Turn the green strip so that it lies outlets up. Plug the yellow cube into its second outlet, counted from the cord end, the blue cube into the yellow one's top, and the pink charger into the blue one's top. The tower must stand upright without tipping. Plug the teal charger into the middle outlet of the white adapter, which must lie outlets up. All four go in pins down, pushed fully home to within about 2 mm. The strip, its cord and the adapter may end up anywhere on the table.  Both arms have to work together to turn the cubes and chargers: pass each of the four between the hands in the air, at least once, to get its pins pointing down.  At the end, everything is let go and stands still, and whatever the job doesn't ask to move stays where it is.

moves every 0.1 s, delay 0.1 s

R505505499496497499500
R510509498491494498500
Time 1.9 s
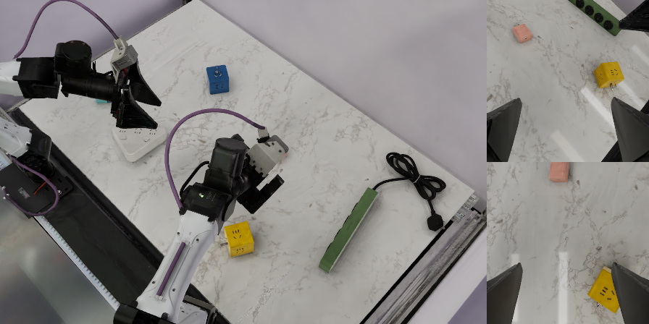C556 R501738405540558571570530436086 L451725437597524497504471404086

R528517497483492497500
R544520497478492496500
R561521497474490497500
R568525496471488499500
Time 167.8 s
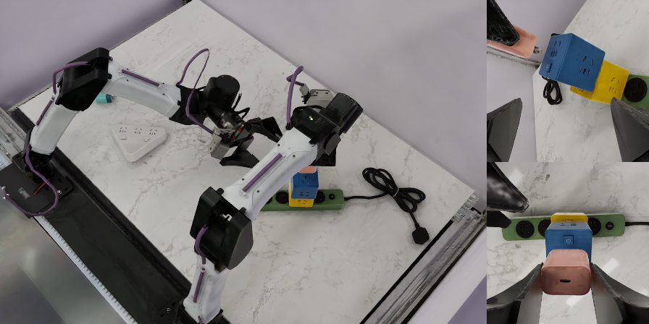C556 R534741417498582557600503500044 L518754424567517428449581472085

R501508498499500502490
R501506500
R500505501
R500503501
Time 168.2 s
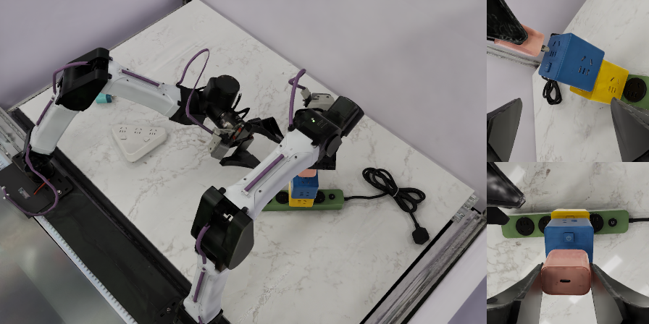C556 R534743416497583556600504500044 L518754424567517428449581472085

R500502500
R500502500
R500502501
R500502501
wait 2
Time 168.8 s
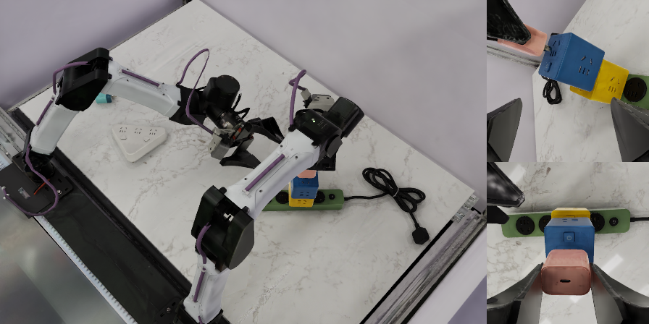C556 R534744416496583555600505500044 L518754424567518428449581472085

hold
hold
hold
hold
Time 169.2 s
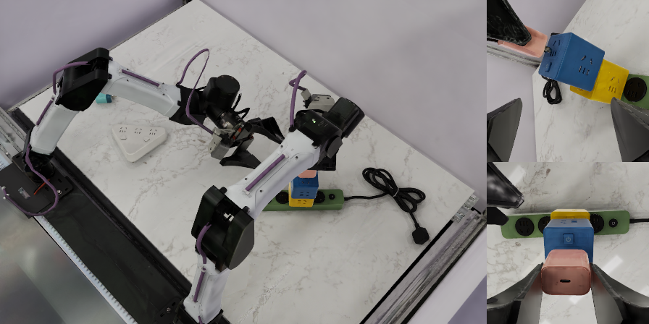C556 R534744417496583556600505500044 L518754424567518428449581472085

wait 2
R500500500501500500490
R501500501502500499490
hold
R501498501503501499490
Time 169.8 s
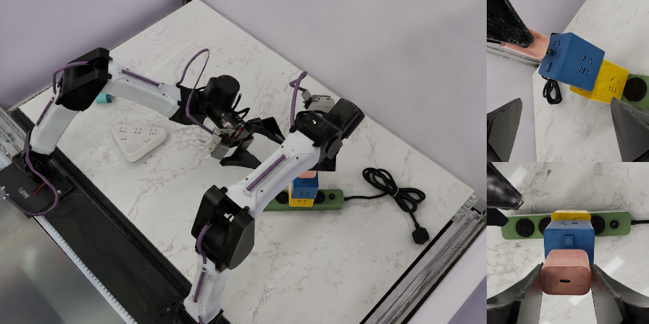C556 R534745417496582556600505500044 L518754424567518428449581472085

R501497500503501499490
R500498499503501499490
R500495499503501498490
R499493500503500498490
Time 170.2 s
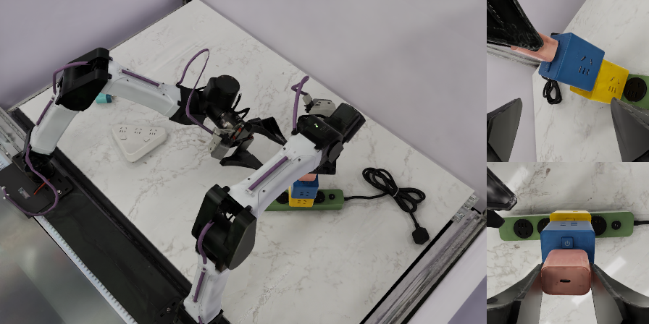C556 R535747417495582557600506500044 L518754424567518428449581472085

R499494499
R498495499
R498495499
R498496499
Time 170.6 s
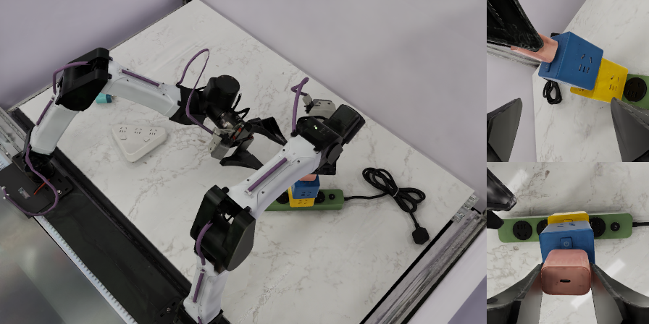C556 R535747417496581558600506500044 L518754424567518428449581472085

R498496499
R498496499
R498495498
R498496498
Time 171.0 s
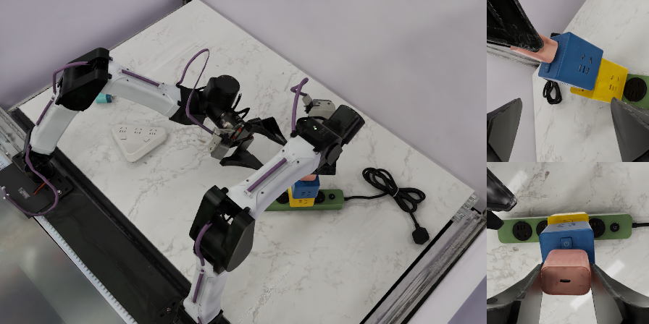C556 R535747417496581558600505500044 L518754424567518428449581472085

R498496499
R498496499
R499496499
R499496499
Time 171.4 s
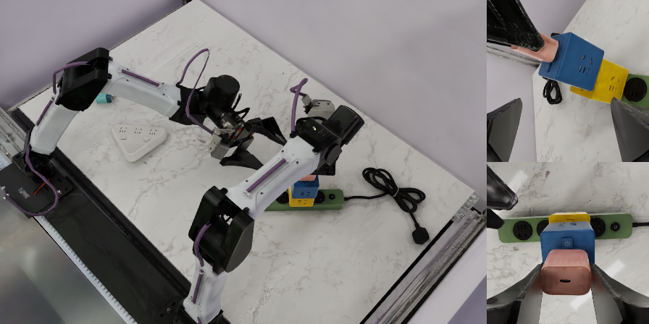C556 R535747417496581558600505500043 L518754424567518428449581472085

R500496499
R500498500
hold
hold
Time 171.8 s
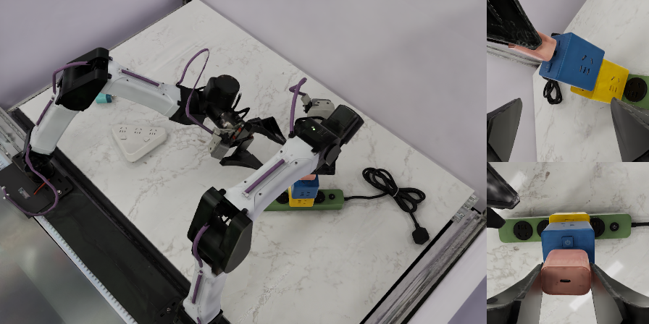C556 R534746417496581559600505500043 L518754424567517428449581472085

hold
R500501500
R500503500499499500490
R499508498498499501490
R499512496496499502490
R497517494495499503490
R496521493493499504490
R495523492492500505490
R496523492492500505490
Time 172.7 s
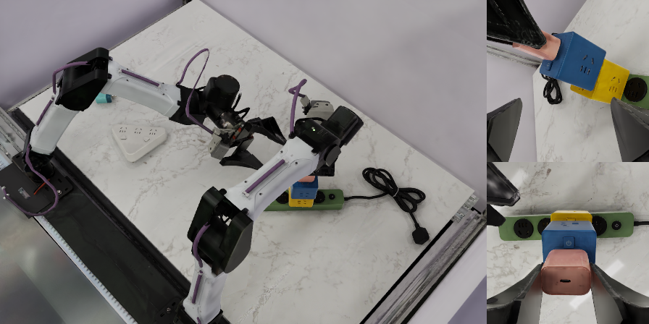C556 R534747416495581558600505501043 L518754424567517428449581472085

R496524491491500505490
R496526490490500506490
R495528489489501507490
R494530487489501507490
R494531487488501507490
R494533487488501508490
R494533487488501508490
R494533487488501508490
R494533488488501507490
R494532489489501507490
R497525493492500505490
R500518498496500503490
R501511500498500501490
R503503503501500499490
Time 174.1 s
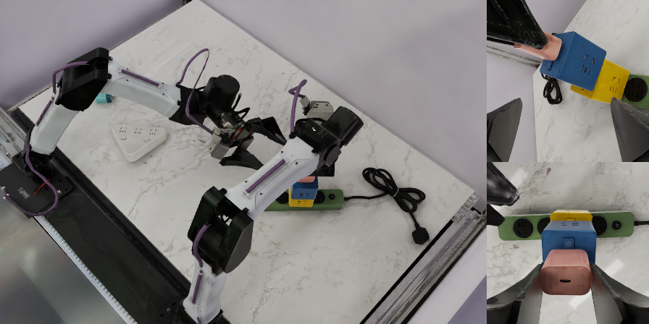C556 R534748416495581558600505501043 L518754424567517428449581472085

R502503503
R502502502
R502503502
R502503502
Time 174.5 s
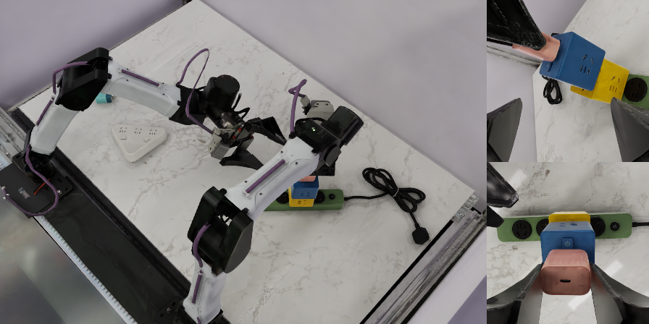C556 R535747416496581559600504501043 L518754424567517428449581472085

R502503502
R501503502
R502503501
R501503502
R501503502
R501503501
R501503501
R501503501
R501503501
R501503501
R501503500
R498507497498498502490
R495511494496496503490
R494517491493495504490
R492522490491494506490
R492525488490496507490
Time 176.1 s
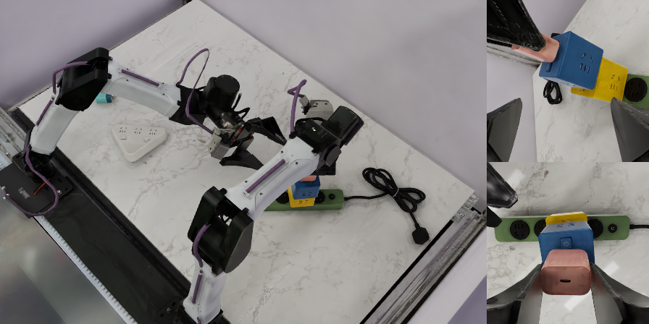C556 R535748417496581559600503503043 L518754424567517428449581472085

R492527487489497509490
R491530485488498509490
R490532484487499510490
R489534483486499510490
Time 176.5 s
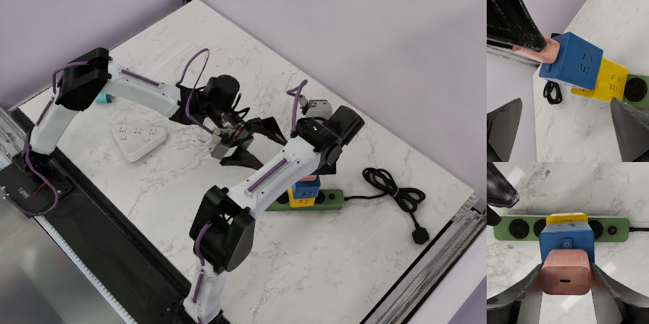C556 R535748417494581558600503506043 L518754424567517428449581472085

R488535482485500511490
R488534481485500510490
R488536480484501511490
R488536481484500511490
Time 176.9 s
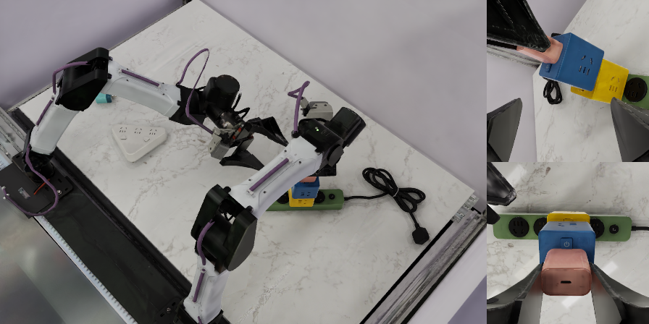C556 R535749417493582557600504506043 L518754424567517428449581472085

R488536481484500511490
R487536481484500511490
R487536480485500511490
R488534482486500510490
R489532485487500509490
R493522491492500506490
R496512497497499503490
R497505499499499502490
R499497501502499500490
R498497501
R498497501
R498497501
R498497501
R498497501
R498497501
R498497501
R498497501
R498497501
R498497501
R498497501
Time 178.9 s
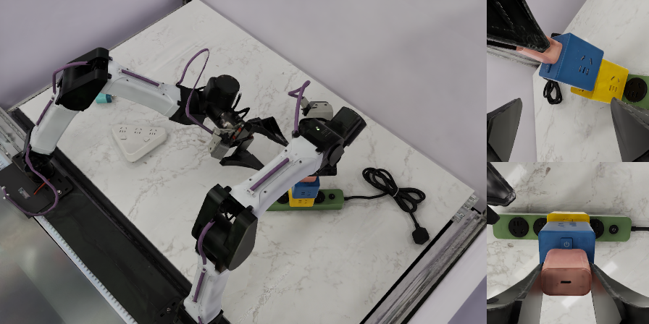C556 R535749417493582557600504507043 L518754424567517428449581472085

R499497501
R499498501
R499498500
R499498500
R499498500
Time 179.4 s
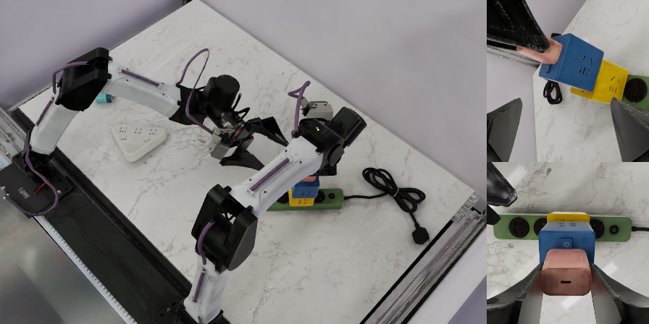C556 R535749417493581558600504507043 L518754424567517428449581472085

R499498500
R499498500
R499498500
R499498500500500500525 L495502506500496502500
R499497499500500500525 L490504512500492504500
R500497499500500500523 L473507523500486508500
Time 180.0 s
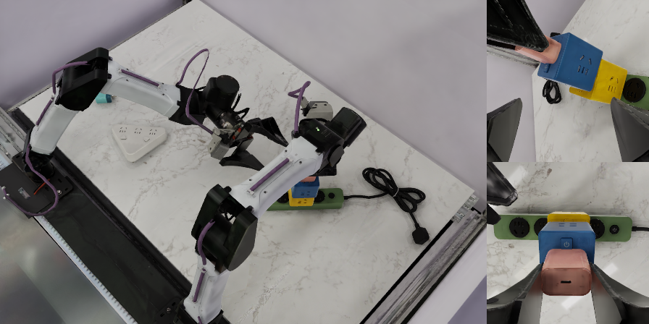C556 R535749417492581558600504508053 L517755424567518429448580471085

R502498498 L461505534500481511500
R502499496 L445505544500477514500
R502499494497501500500 L437505553500473516500
R500495489496500501500 L430511557498472518482
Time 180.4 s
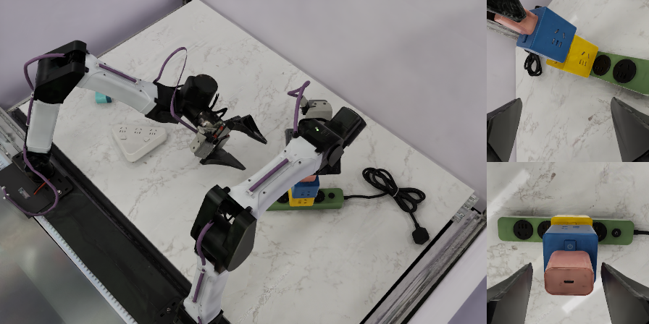C556 R534748417491580560600505509066 L502757430575527439443574463085

R498490483495500502500 L427517555497472520482
R498480479495500501500 L427521553495473521487
R501473476496500501500 L426523551494473521500
R503471477497501499500 L425524550493474521500
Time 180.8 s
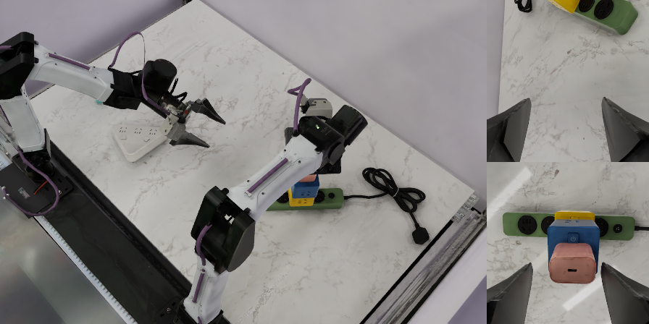C556 R534744415490580559599506509066 L479757446583538460445564446068

R504472480 L424525548492474521500
R502484485497501500500 L424525547490475521500
R501492489497500500500 L422527545488476522500
R501503492496500501500 L421528543486477521500
